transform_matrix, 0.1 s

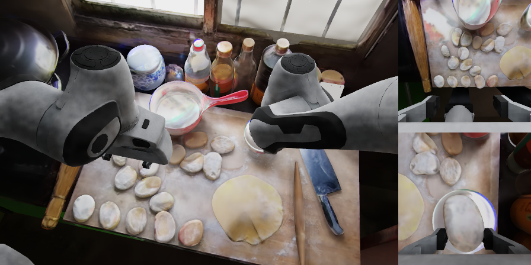R 532 -87 88, -3 1 -100, 100 2 -2, 48. L 304 229 251, -17 -1 -98, -1 -100 1, 76. Camera 85 23 889, 44 9 -89, 20 -98 0
right matrix: -0.020 0.999 -0.025 0.532 1.000 0.021 0.007 -0.087 0.008 -0.025 -1.000 0.088; gripper: 0.048
left matrix: 0.985 -0.008 -0.174 0.304 -0.009 -1.000 -0.006 0.229 -0.174 0.008 -0.985 0.251; gripper: 0.076

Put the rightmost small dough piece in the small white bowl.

right matrix: -0.022 1.000 -0.021 0.531 1.000 0.022 0.005 -0.088 0.005 -0.021 -1.000 0.091
left matrix: 0.985 -0.002 -0.173 0.306 -0.002 -1.000 -0.003 0.228 -0.173 0.003 -0.985 0.253; gripper: 0.078
